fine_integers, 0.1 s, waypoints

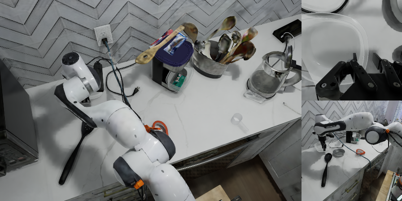R 794 127 45, 9 -3 -100, -94 34 -9, 42. Camera 68 146 1138, 44 -23 -87, -46 -89 0
79377,12650,4544,-17781,25259,-1200,4247

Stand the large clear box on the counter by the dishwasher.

79709,12682,4204,-17468,25413,-1266,224
